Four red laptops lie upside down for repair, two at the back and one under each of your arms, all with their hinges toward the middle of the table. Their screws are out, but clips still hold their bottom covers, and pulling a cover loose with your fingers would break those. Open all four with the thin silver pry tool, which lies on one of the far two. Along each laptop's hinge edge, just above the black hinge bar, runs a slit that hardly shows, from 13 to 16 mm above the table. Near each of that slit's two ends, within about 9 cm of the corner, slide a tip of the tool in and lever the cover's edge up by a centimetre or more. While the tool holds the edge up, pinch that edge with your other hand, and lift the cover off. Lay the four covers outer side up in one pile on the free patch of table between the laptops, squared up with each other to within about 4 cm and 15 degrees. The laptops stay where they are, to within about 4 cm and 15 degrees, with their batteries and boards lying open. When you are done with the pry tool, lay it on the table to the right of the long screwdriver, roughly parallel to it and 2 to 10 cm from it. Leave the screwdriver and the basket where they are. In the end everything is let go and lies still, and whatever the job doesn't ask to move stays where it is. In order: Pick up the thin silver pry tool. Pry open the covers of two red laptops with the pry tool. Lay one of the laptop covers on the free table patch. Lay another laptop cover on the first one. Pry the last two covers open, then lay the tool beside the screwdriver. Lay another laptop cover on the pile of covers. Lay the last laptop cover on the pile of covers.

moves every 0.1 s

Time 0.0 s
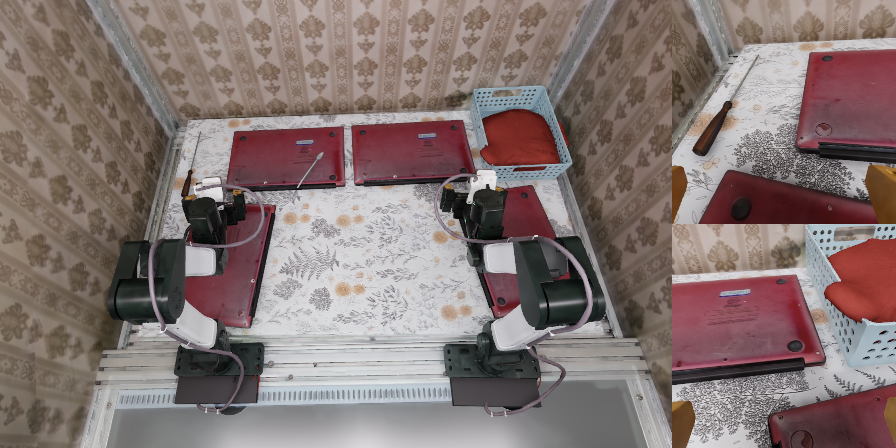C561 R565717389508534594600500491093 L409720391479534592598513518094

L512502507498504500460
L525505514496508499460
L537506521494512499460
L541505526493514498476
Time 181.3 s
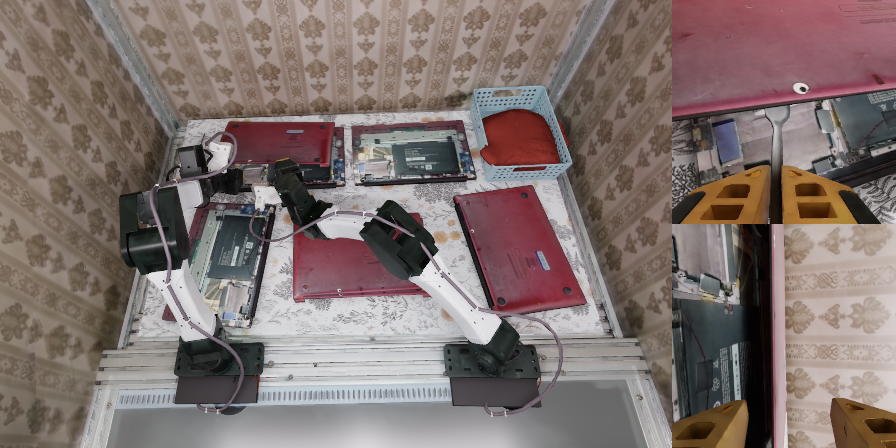C561 R453726414463525590501404528039 L418730413530567568595485474005

R504509507
R505509506
R504506504
R502501502
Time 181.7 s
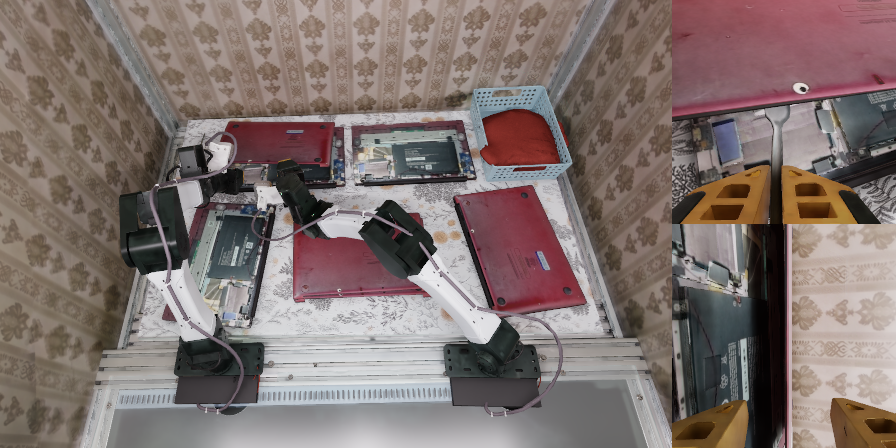C561 R454728415465527590500404529039 L418730413530567568595485474005

R500498501
R499497500
hold
hold
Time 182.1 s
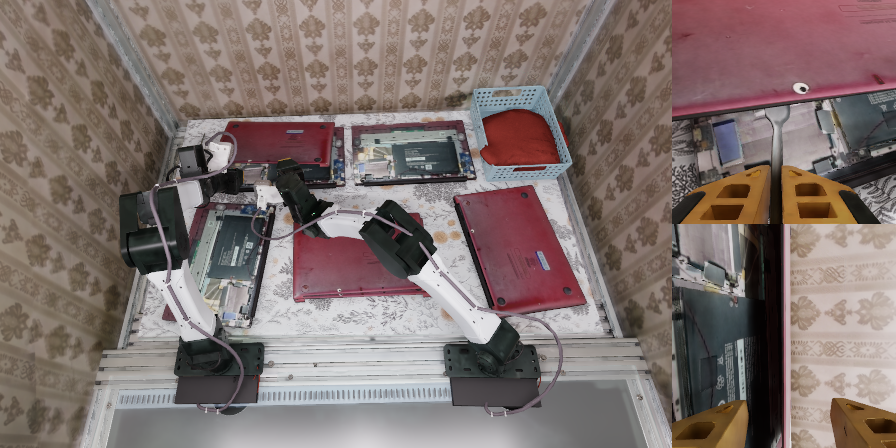C561 R454728416465526590500404528039 L418730413529567568595485474005

hold
R499501502
R498503504500500501500
R497505507
R497507509
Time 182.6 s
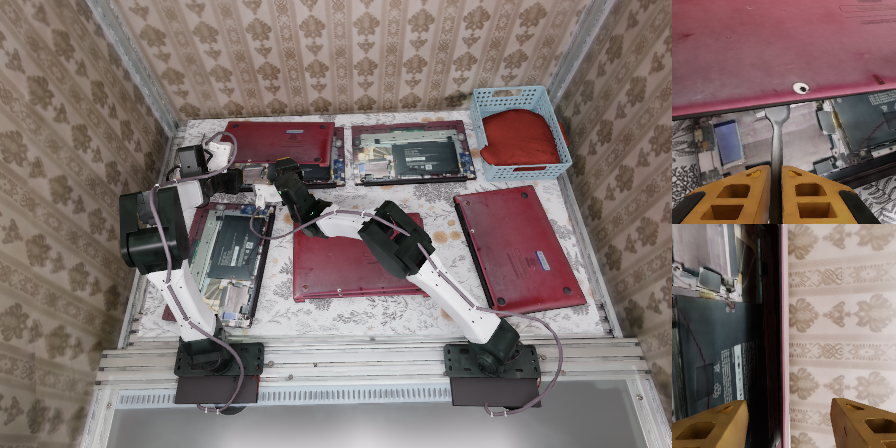C561 R453728417465525590501404527039 L418730413529567568595485474005

R497508512
R497507514
R498507514
R497507513
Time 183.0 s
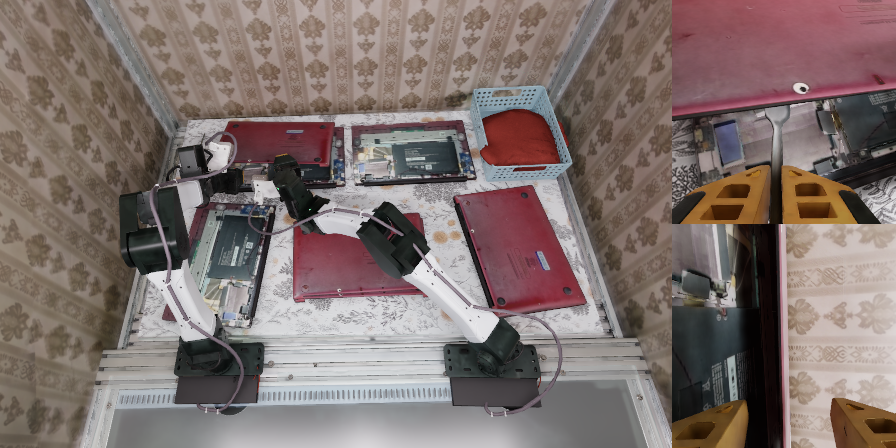C561 R452729421466524591502404527039 L418730413529567568595485474005

R496507512
R495508512
R495509512
R495510512
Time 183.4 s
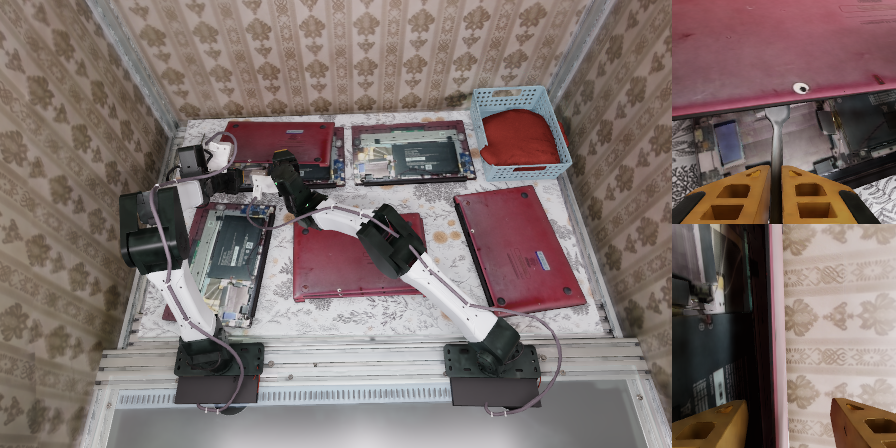C561 R450730425467524591503404526039 L418730413529567568595485474005

R496510510498498499500
R496510508498498499500
R497509504497497499500
R497507501498497499500
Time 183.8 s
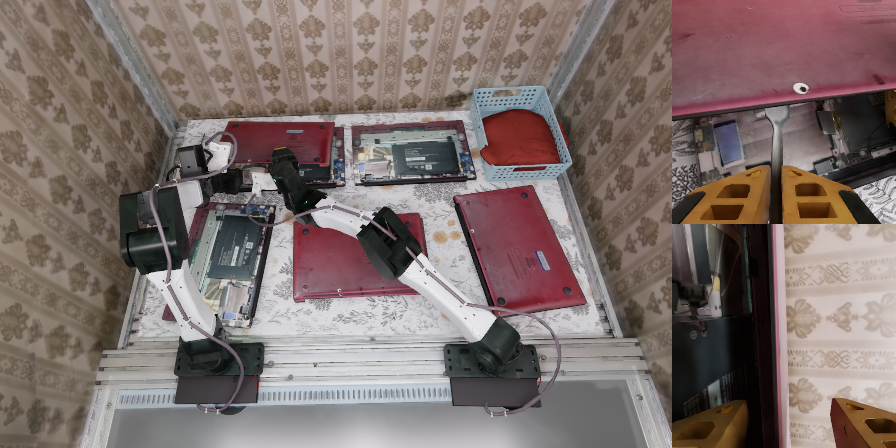C561 R450731428467524591503404527039 L418730413529567568595485474005

R498506500498497500500
R498504500499497500500
R498503500499497500460
R498504500499497500460
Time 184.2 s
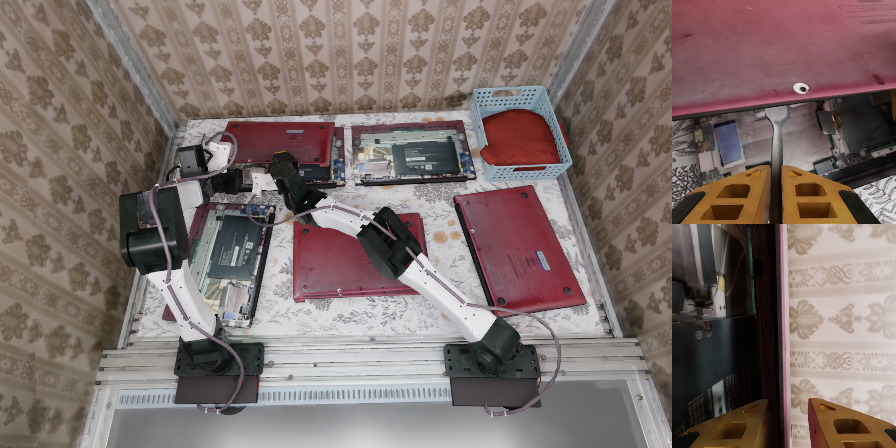C561 R450731428467525591502404527010 L418730413529567568595485474005

R499503500499498500483
R499504500
R499504500 L501502499
R499504500 L501502498
R499502500 L501502498
R499499500 L501502498
R499494500500498500498 L501502498
R499490500502498500498 L501502499
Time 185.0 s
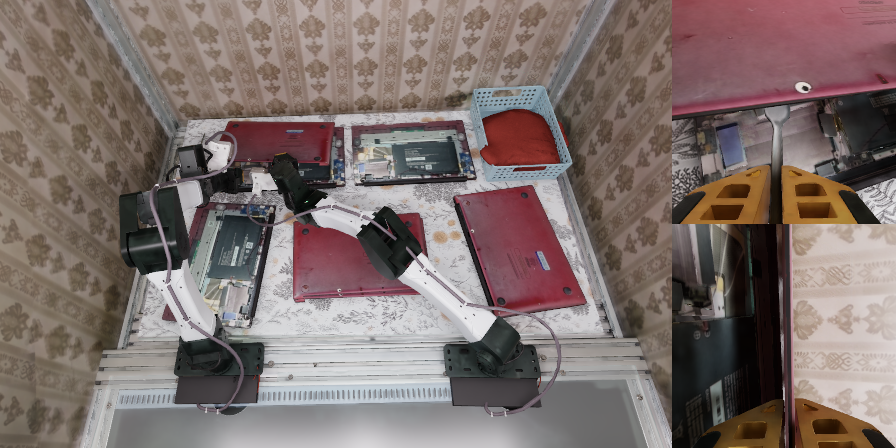C561 R450731428467525591502404527003 L418730413529567569595486474005

R499485500504499500498 L501502499
R499479499506499500498 L501502499
R499476498508499500498 L501502499
R498473498509500500498 L501502499
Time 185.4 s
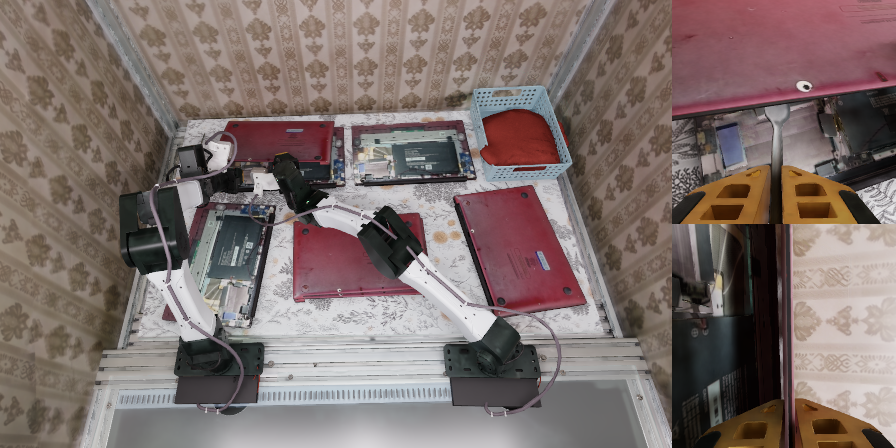C561 R450732429465523591501403525003 L418730413529567569595486474005

R498472498508500500498 L501502499
R498471498507500500498
R498472498507501501498
R498472497506501502498
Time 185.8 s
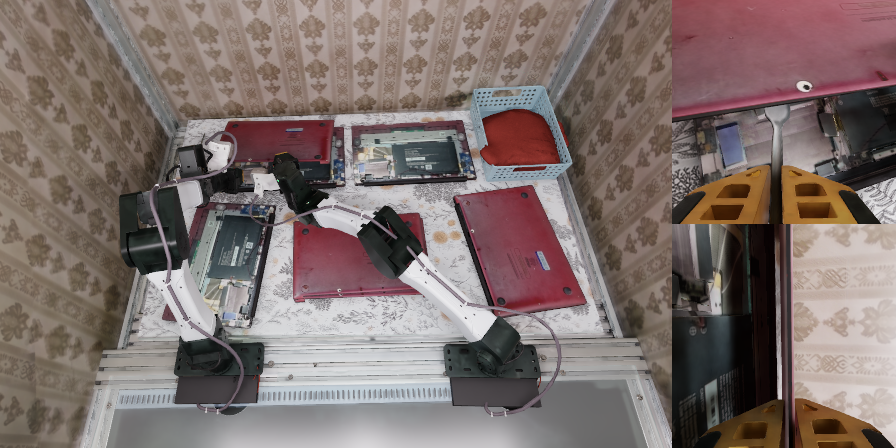C561 R450731429465522591499403523003 L418730413529567569595486474005

R498473497506501502498
R498473497506501502498
R498473498505501502498
R498473498505501502498
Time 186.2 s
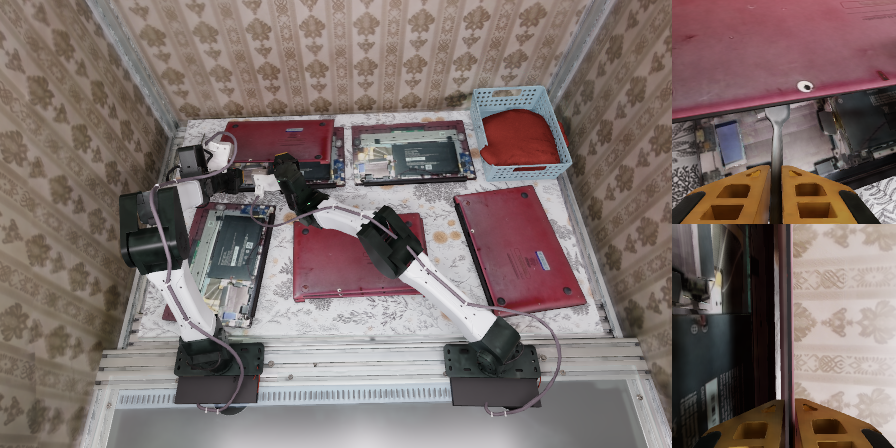C561 R450731429465521591498402522003 L418730413529567568595486474005

R499474499504501502498
R499476501504501503498
R499478501503502504498
R499483501503502504498
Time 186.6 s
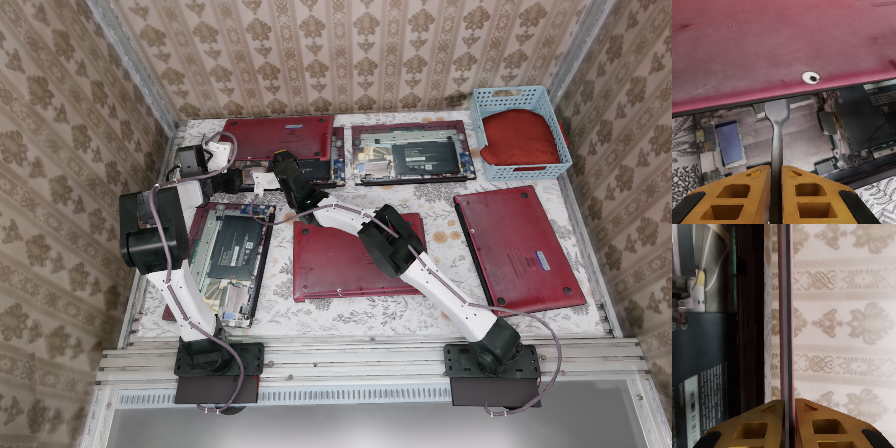C561 R450728429465520592497402520003 L418730413529567568595486474005

R500487501502502504498
R499490501502501504498
R499491501502501504498
R498491500502501503498
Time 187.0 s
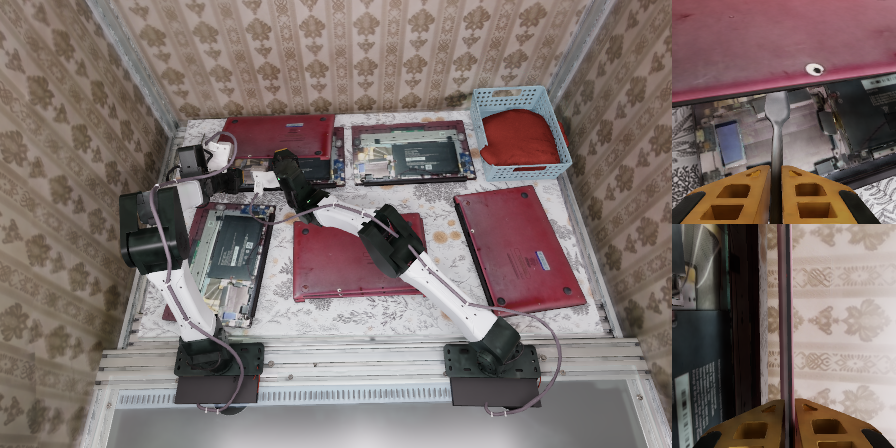C561 R451727429466519592498402519003 L418730413529567568595486474005

R498492500501500503498
R498493500
R497494500
R497494500
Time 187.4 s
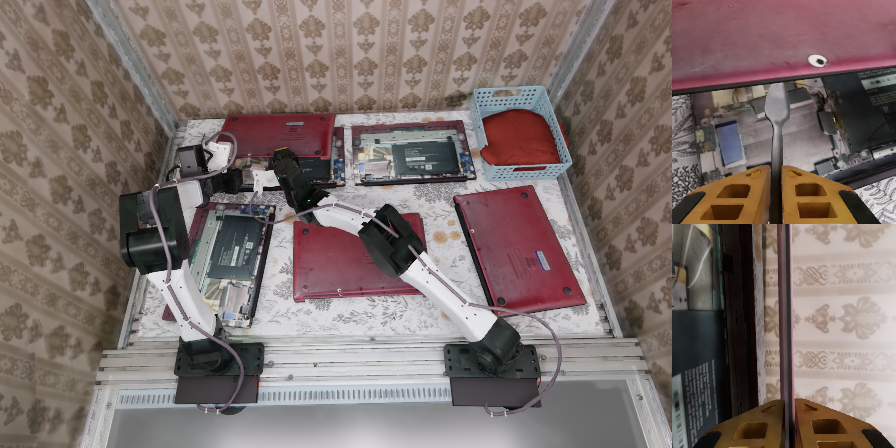C561 R451726429466518592500402519003 L418730413529567568595486474005

R498496499
hold
R499503499
R500505499
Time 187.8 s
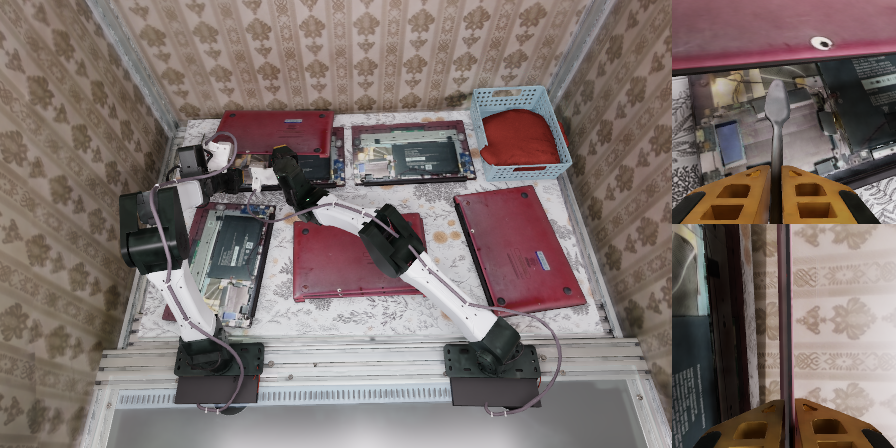C561 R450724429466516593502402518003 L418730413529567568595486474005

R500506499
R500506499
R500506499
R500504499 L496500488
R500501499 L493500475
R500498499 L490499461
R500495499 L487496453
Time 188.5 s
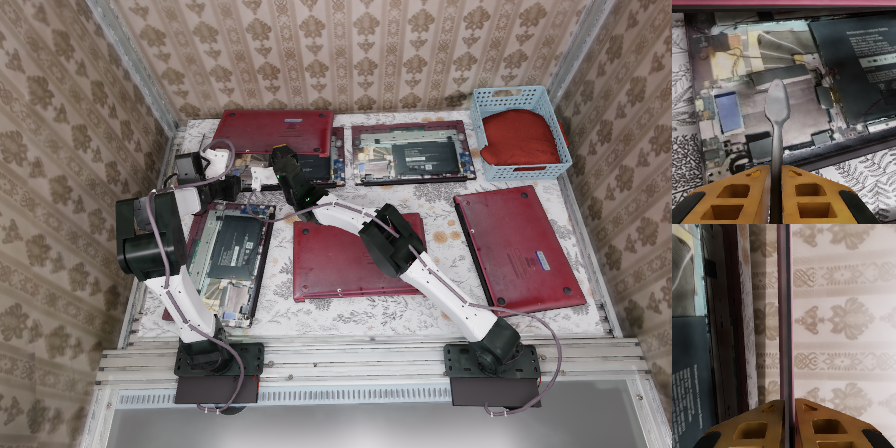C561 R450723430466516593502402517003 L416731406529568568596484476005

R500495499 L488493461
R500496499 L488483469502502501496
R501497498498500498498 L488476472502503501496
R501501499498500497498 L491481476500503500496
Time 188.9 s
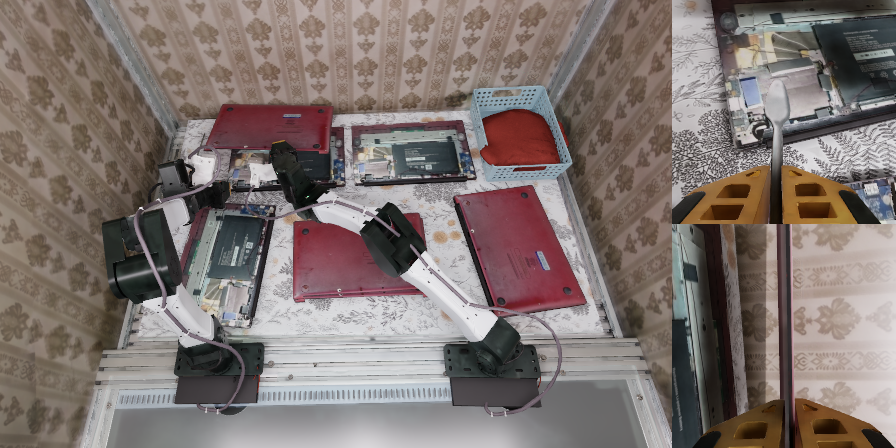C561 R450719430465514593504401516003 L411723400527564572596487476005

R502503496497500497498 L493480479497503500496
R504505494497500496498 L495481483494503499496
R505507492496500496498 L494473487494503499496
R504508493497500496498 L494473491496503499496
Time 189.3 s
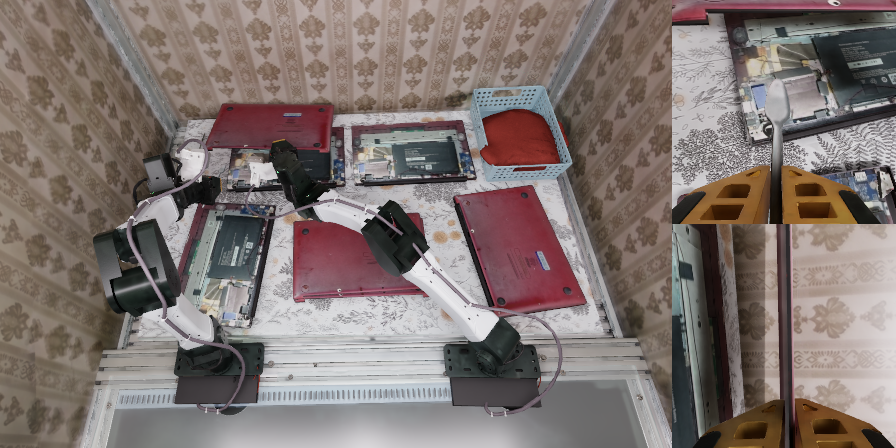C561 R451717428465515593503401517003 L408714398527565571596486476005

R505507491498500497498 L493469491497503499496
R508507489498500498498 L494469490496503499496
R510506486 L492465490495502499496
R507502490 L495472490496502499496
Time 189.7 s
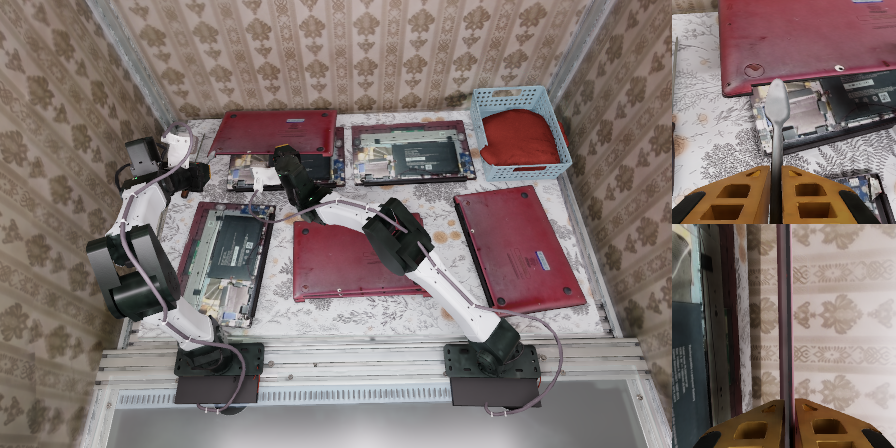C561 R453718425465518592500402520003 L405703400527564572596487475005

R510497486 L495471489496502499496
R514495481500500501498 L495471488495502499496
R512498484 L496479488495502499496
R514496481 L498490489496502499496
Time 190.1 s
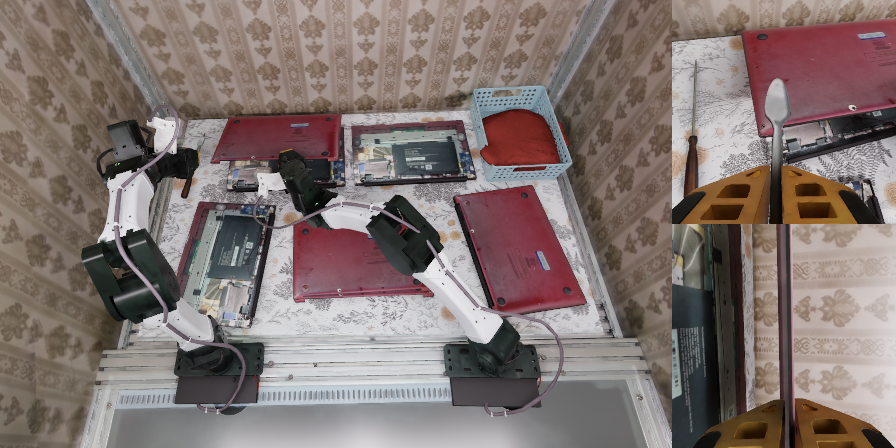C561 R457716419464519592499402520003 L402692400527564572596488475005

R517497476 L502505486494503498496
R524503467 L503507487495502498496
R525502465500501501498 L502505490496502499496
R519499475 L501503491497502499496
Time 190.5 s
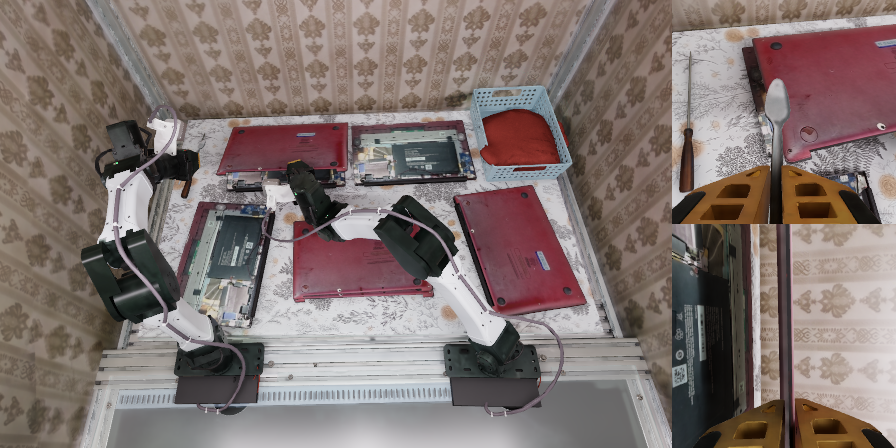C561 R463716409463520590498402521003 L403693398528566570596486475005

R521498476501502502498 L501503492498502499496
R524498474 L501501495
R525503474 L501499497
R525503472499503500498 L501499498
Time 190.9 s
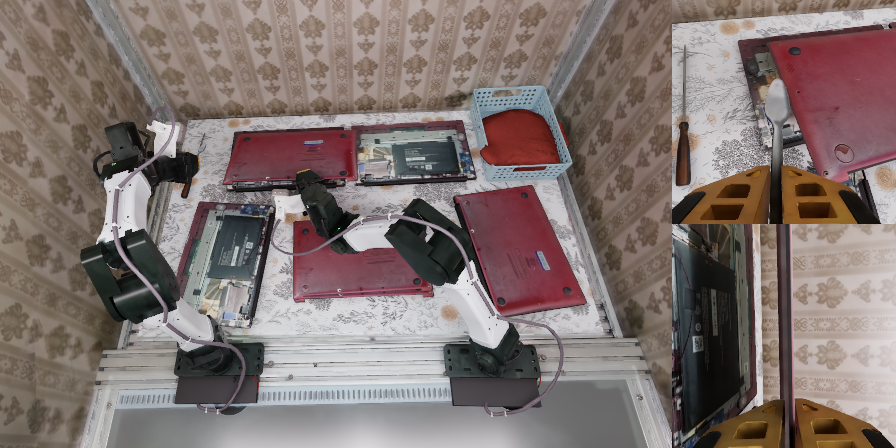C561 R469713400462520590500402521003 L403694397530567568595484474005

R525503470
R527505469
R528505469499502499498
R528506468
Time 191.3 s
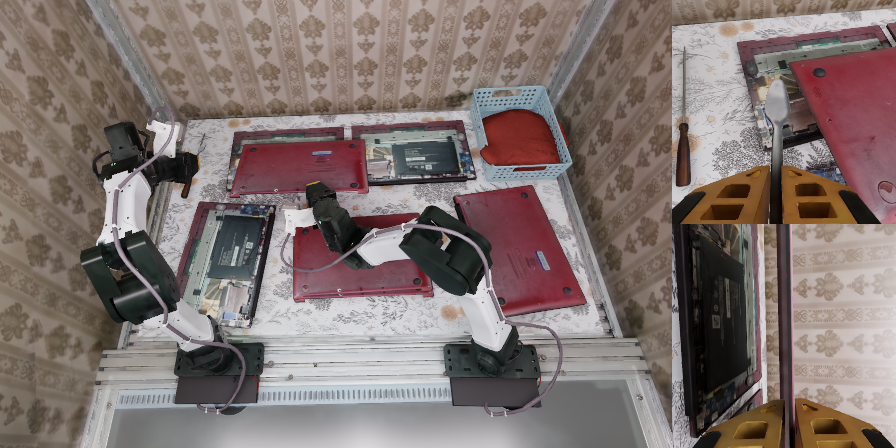C561 R476712389460520590500402522003 L403693397530566569595485473005

R529507469
R529507468499503499498
R529507467499503499498
R529508468499503499498
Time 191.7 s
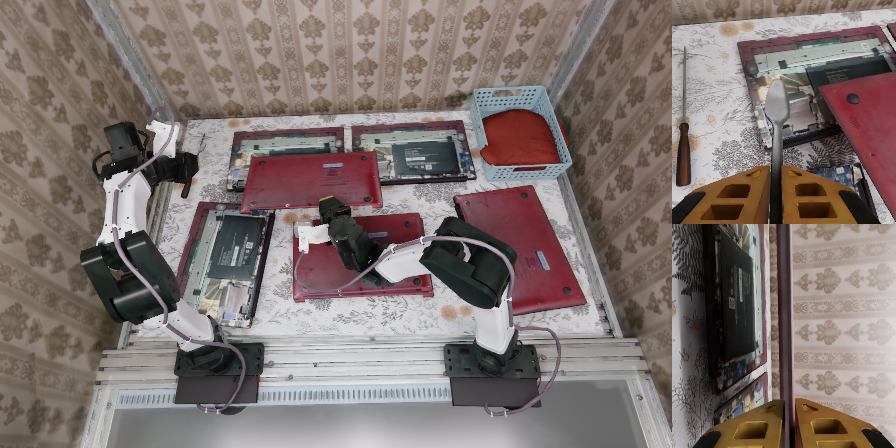C561 R484711377459520589500403522003 L403693397530566569595485473005

R529508468499503499498
R530509468498503499498
R530511469498504498498
R531511469498504497498
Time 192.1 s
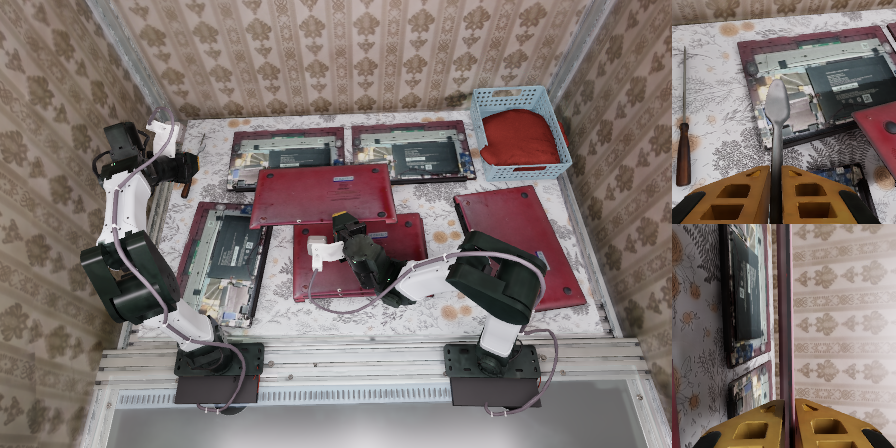C561 R491709365458520588501403523003 L403693397530566569595485473005

R531513468498504497498
R531514469498504496498
R532515469498504496498
R533516468497504495498
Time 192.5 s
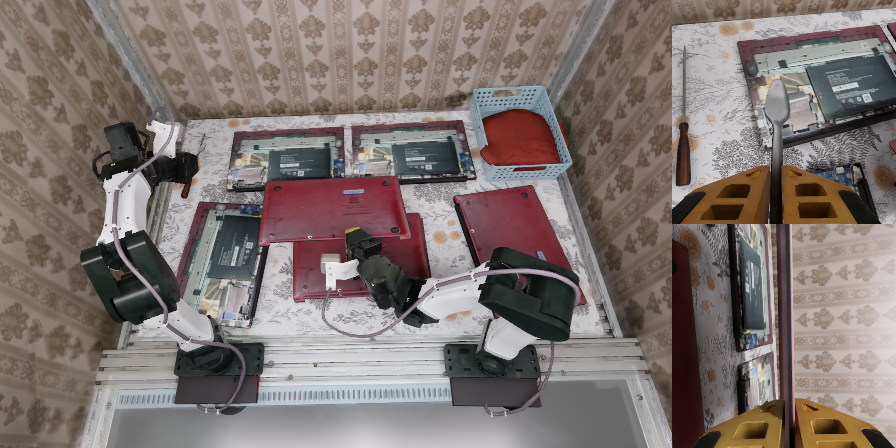C561 R498708354456518588504403522003 L403693397530566569595485473005

R533519470497505494498
R532522472497505492498
R531527477496506490498
R530530481496506488498
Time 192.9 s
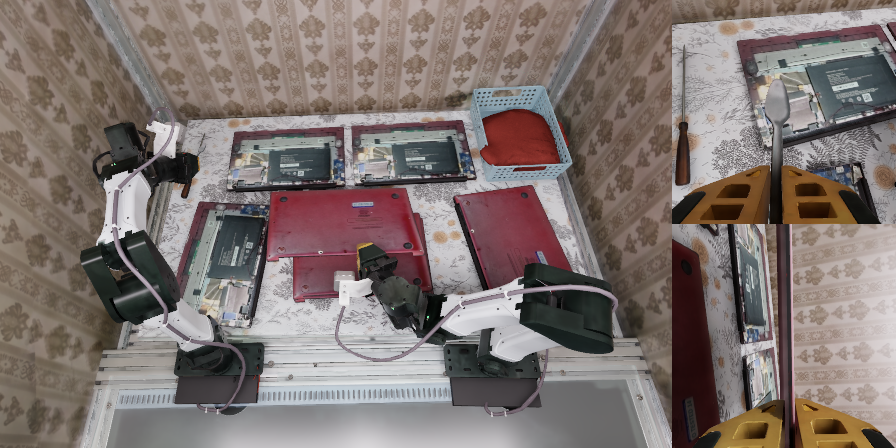C561 R504706344454516587508403522003 L403693397530566569595485473005

R527530485496506488498
R523529490497506487498
R522529492497505487498
R521529494497505487498
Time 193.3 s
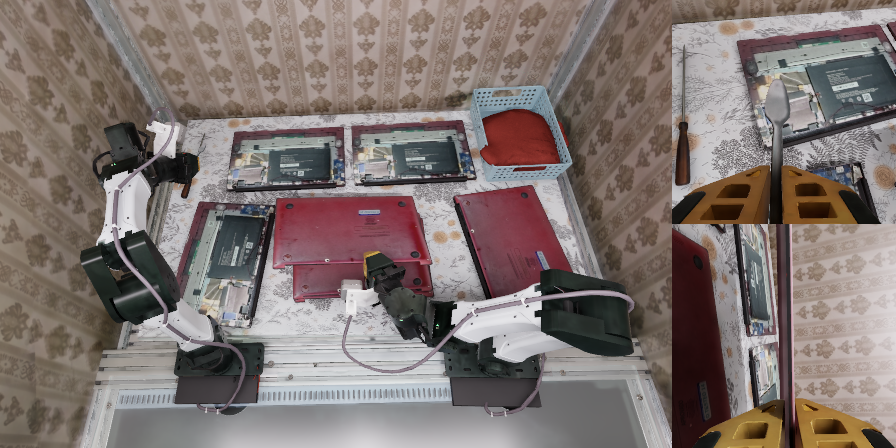C561 R507707339454517587509403524003 L403693397530566569595485473005

R520528494497505487498
R519528494498505487498
R518528494498504486498
R519529495498504486498
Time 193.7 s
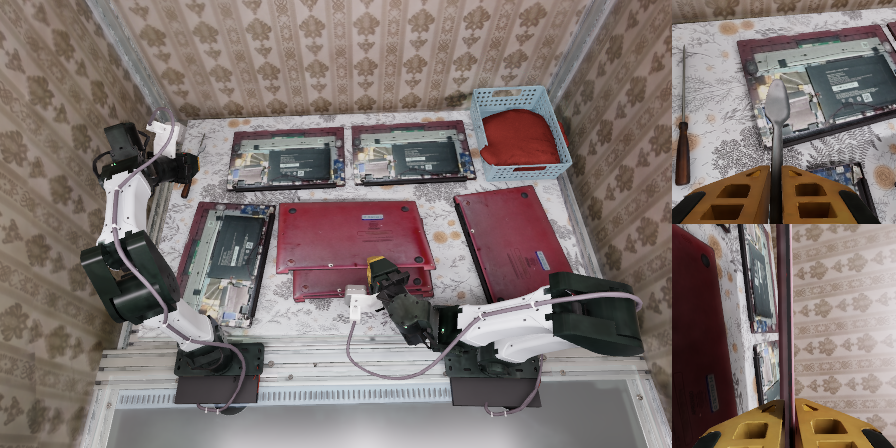C561 R509707337454518587509404525003 L403693397530566569595485473005

R518527497498505486498
R517526499499505486498
R515526500499505486498
R515526501499504486498
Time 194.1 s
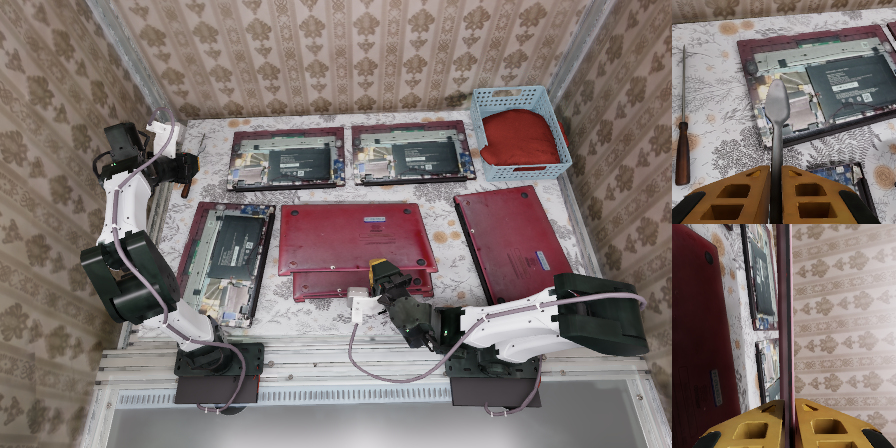C561 R510708336455518587509404525003 L403693397530566569595485473005

R514525502499504486498
R514525502499504486498
R513525502499504486498
R512523502499503488498
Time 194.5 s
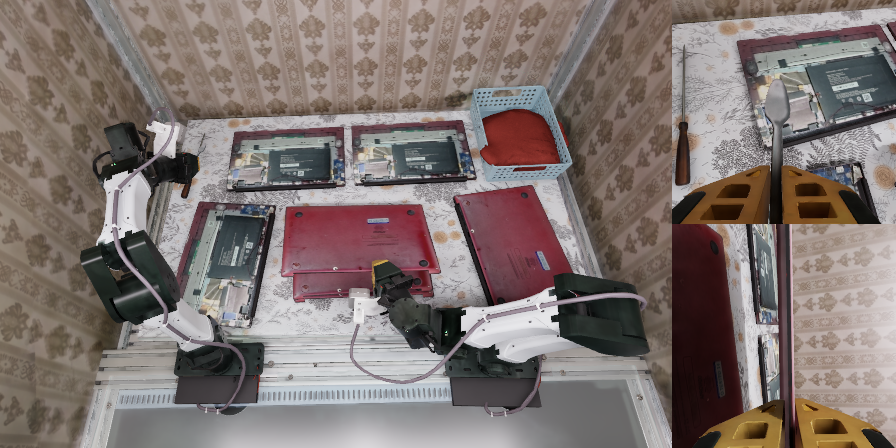C561 R512710336457521588505403525003 L403693397530566569595485473005

R509518501499502490498
R505511501500502494498
R502504501500501497498
hold
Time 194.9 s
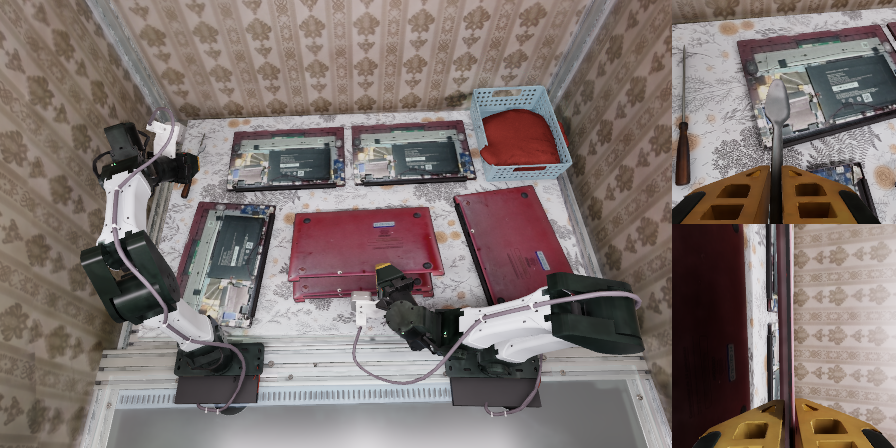C561 R514714336460524588498403526003 L403693397530566569595485473005

R500498501
R499497501
R499497500
R498497500
R498497500
R499497500
R498498500
R499498500
R499498500
R498503499
R498509499
R499518500
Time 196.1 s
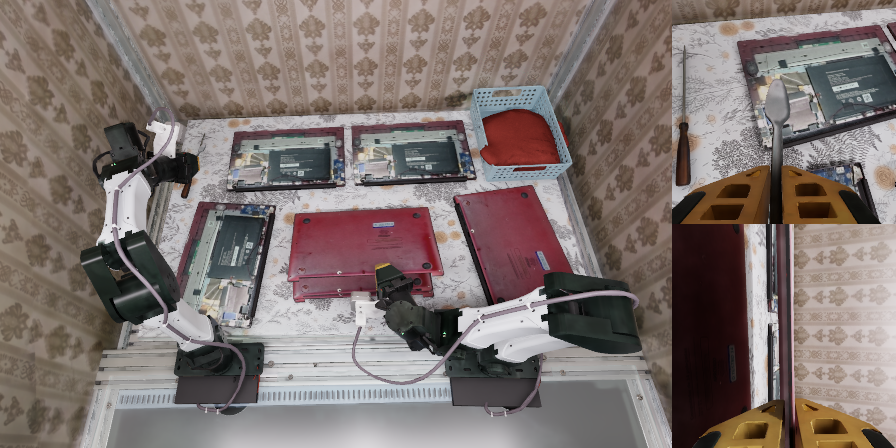C561 R514715336460524588498403526003 L403693397530566569595485473005

R500525500
R500525500
R498518500501500504498
R497511501501500507498
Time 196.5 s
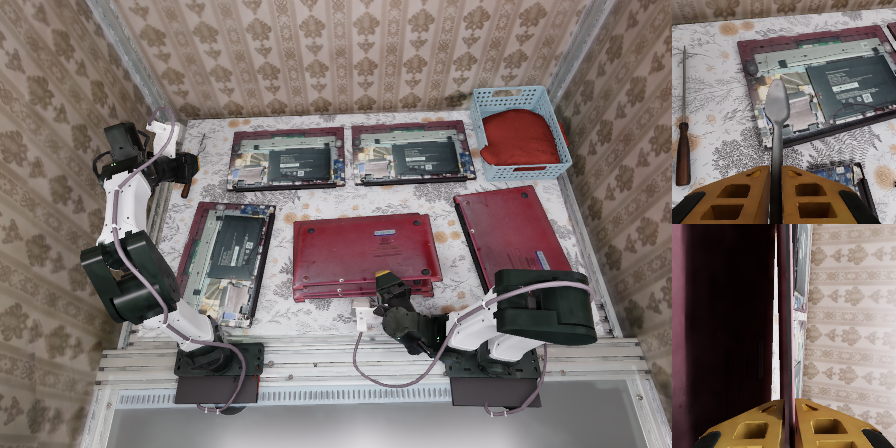C561 R514724336461527588494404526003 L403693397530566569595485473005

R498507501501500507498
R499504500501500505498
R499501500501500504498
hold
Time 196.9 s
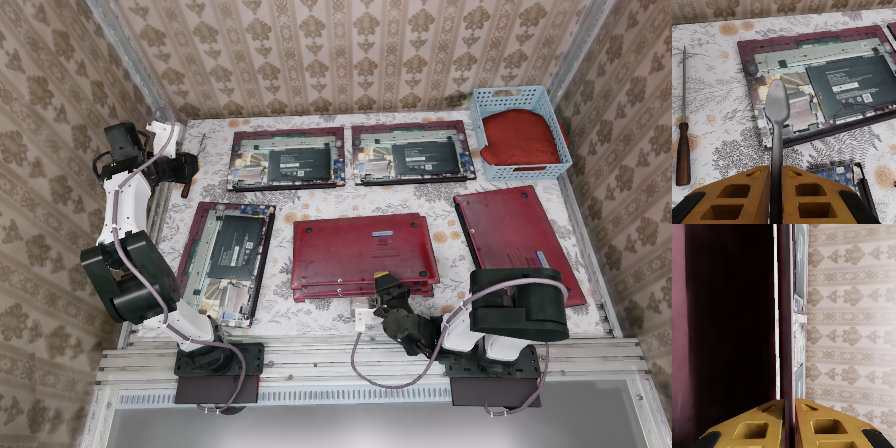C561 R513726336460524588498403526003 L403693397530566569595485473005

hold
R502501500500500500540
R502502500500500500540
R503504499500500499540
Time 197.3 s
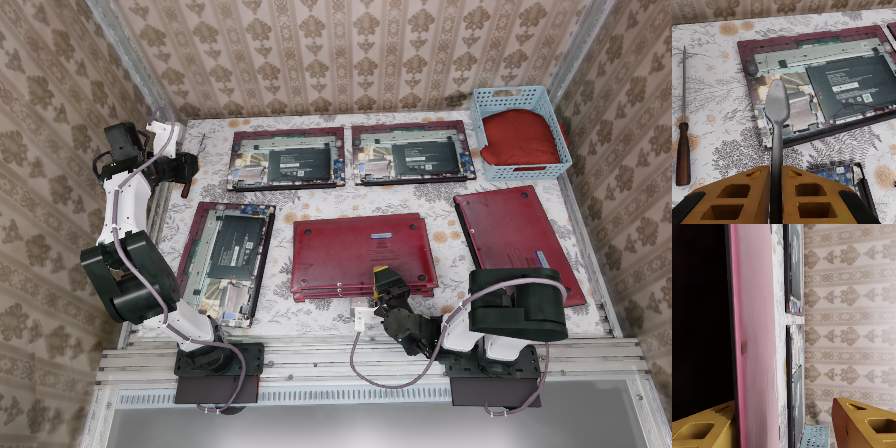C561 R513725336460523589500403525044 L403693397530566569595485473005

R503504499500500498524
R503504500500500498516
R502502500500500498505
R501502500
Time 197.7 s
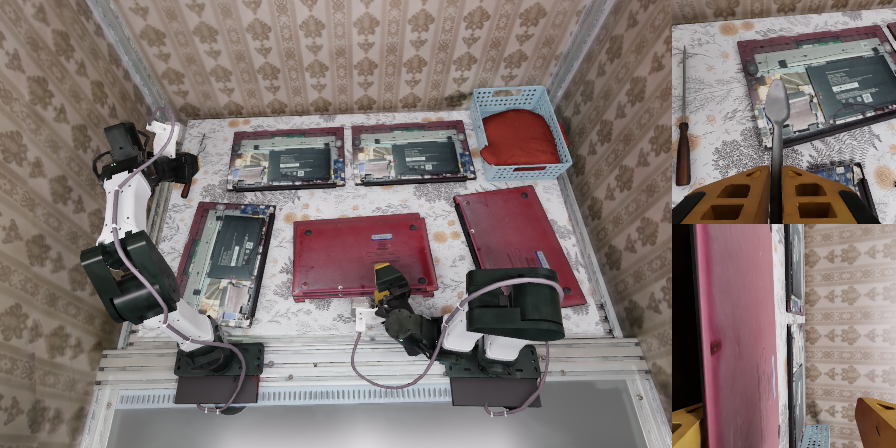C561 R514726336460523589500403525064 L403693397530566569595485473005

hold
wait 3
R500503500497500497500
R500504500495500496500
R499505499490499494500
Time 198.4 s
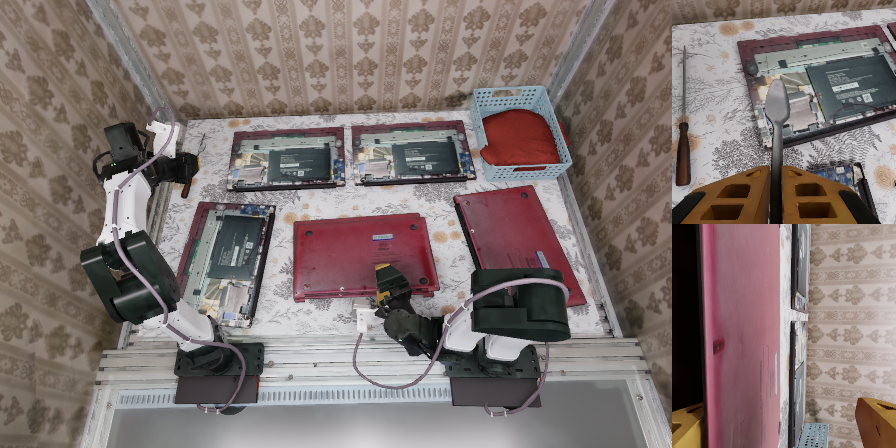C561 R515726336461526588496404527064 L403693397530566569595485473005

R495505499487498494500
R493509499482498491500
R494515498479497488500
R496518496476497485500
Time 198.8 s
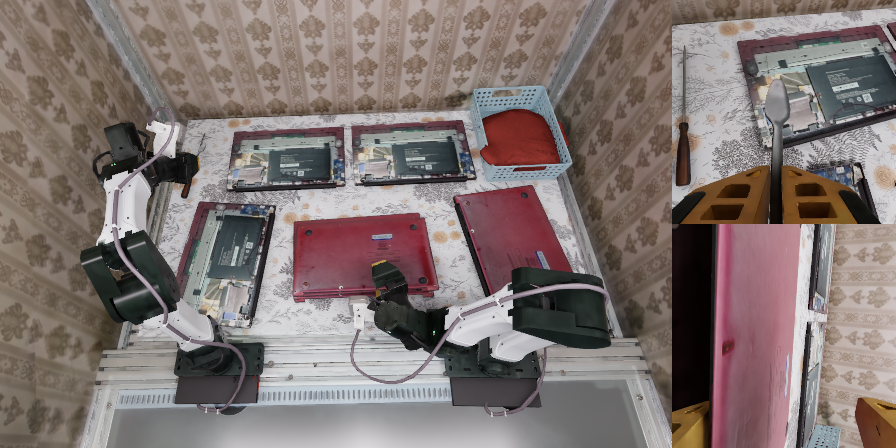C561 R514726336463540584489408538064 L403693397530566569595485473005

R498519495474497484500
R500518494472497485500
R501516493471498486500
R503514491471498488500
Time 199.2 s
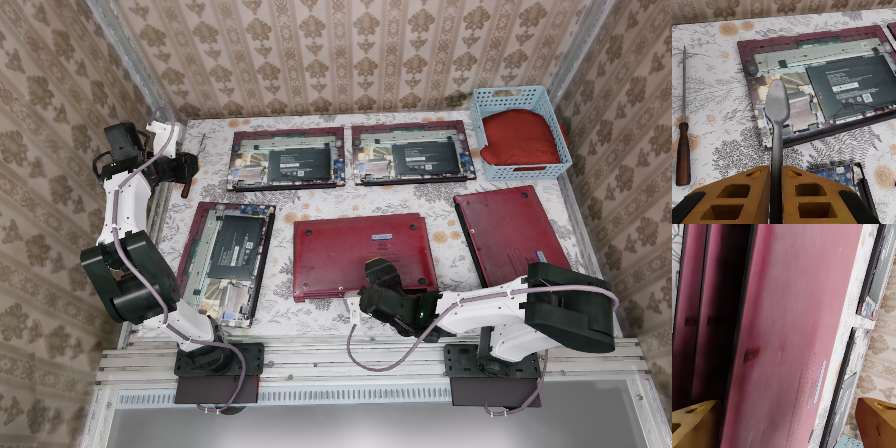C561 R513729336469560574477420555064 L403693397530566569595485473005

R504512490470499489500
R505513488469499489500
R506514487469499488500
R507513485470499489500
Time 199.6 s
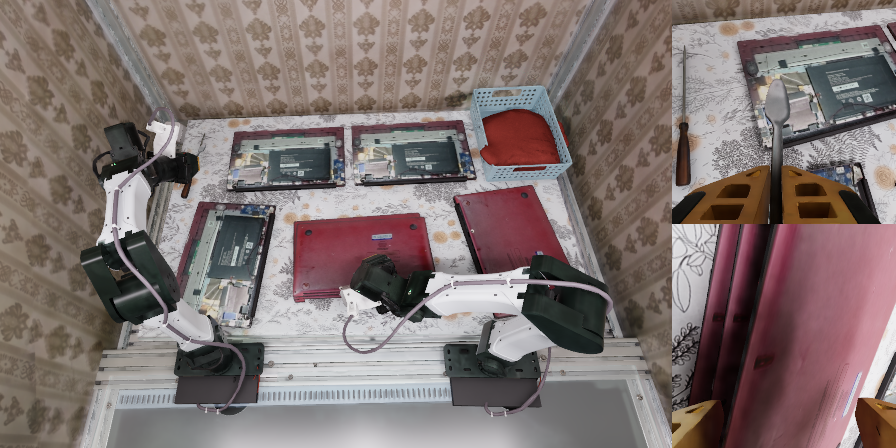C561 R513730336477580555469441574064 L403693397530566569595485473005

R508511482471499489500
R510508478475499491500
R511506475479499493500
R514499473484499495500
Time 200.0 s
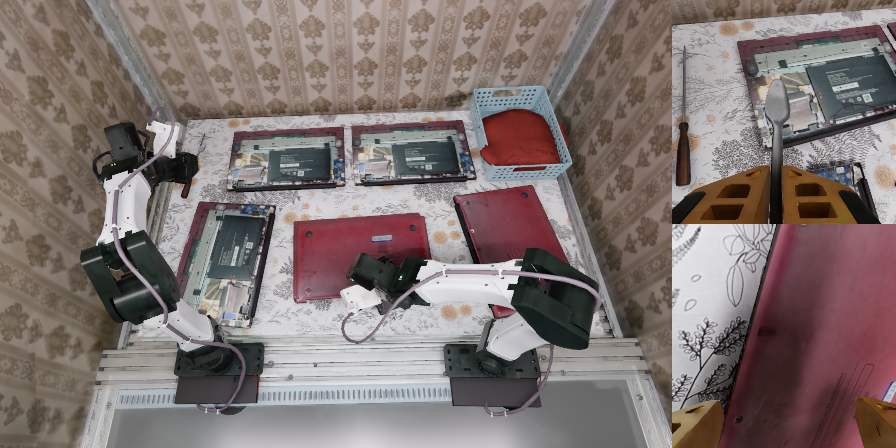C561 R515731333483590540465457583064 L403693397530566569595485473005

R514492473489500497500
R511483476493501499500
R509478479495501501500
R508483483496501500500
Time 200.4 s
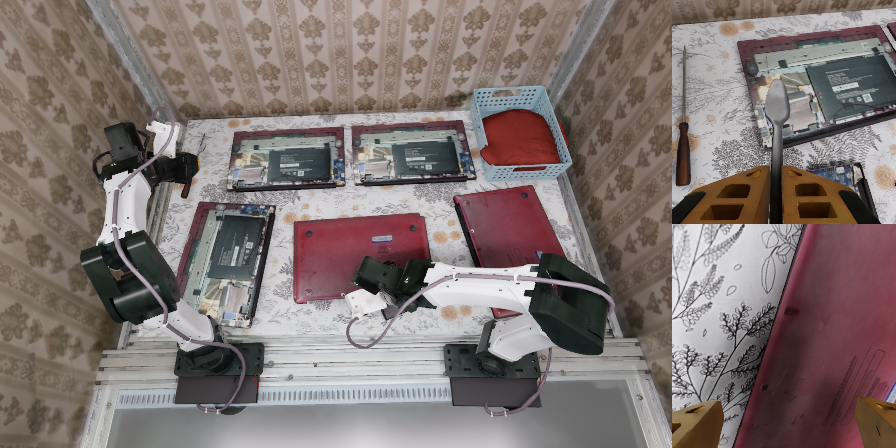C561 R518729328484592536464460584064 L403693397530566569595485473005

R507489488495501499500
R505493490496501499500
R503493492496501499500
R502493492496501500500
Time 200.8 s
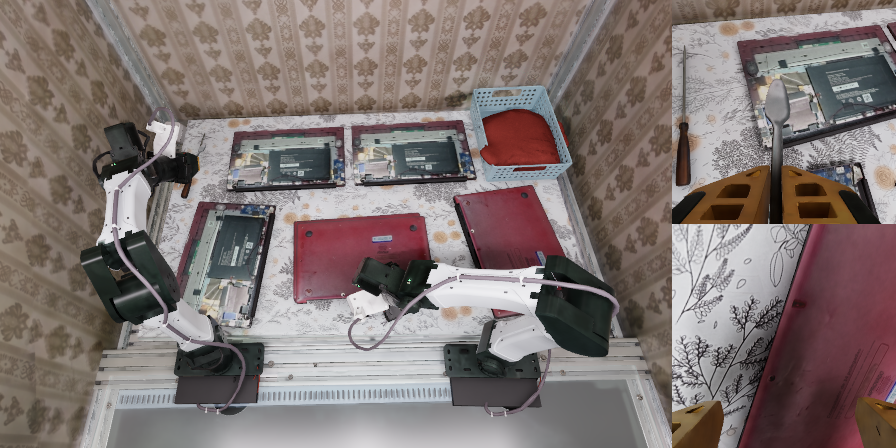C561 R519728327485592536464461585064 L403693397530566569595485473005

R502493492496501500500
R501493493497501500500
R500495495
R501498496
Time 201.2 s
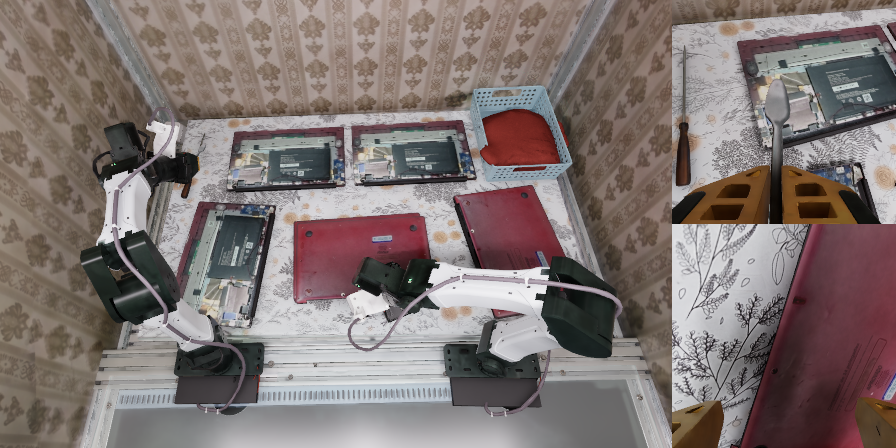C561 R519726326485593535465462586064 L403693397530566569595485473005

R501500497
hold
hold
hold
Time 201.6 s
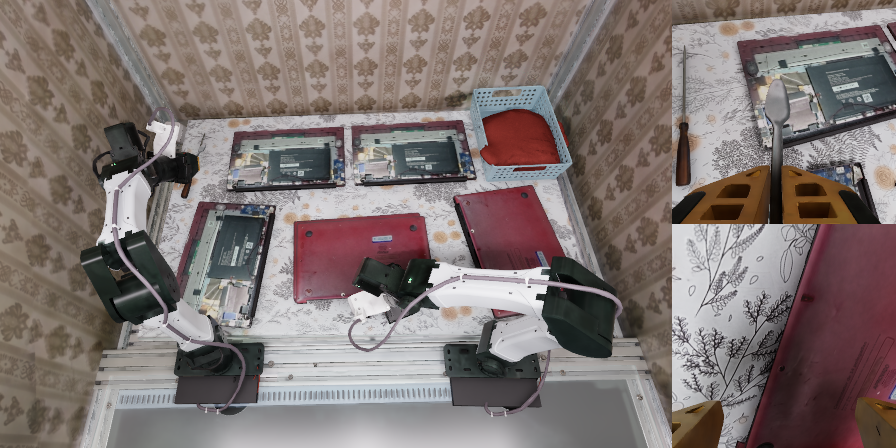C561 R519726325486593533465464587064 L403693397530566569595485473005

hold
R504486503501501500467 L513503495500502500496
R509473505502503500467 L526506489500504500496
R518467509503506500483 L538507483500507500496
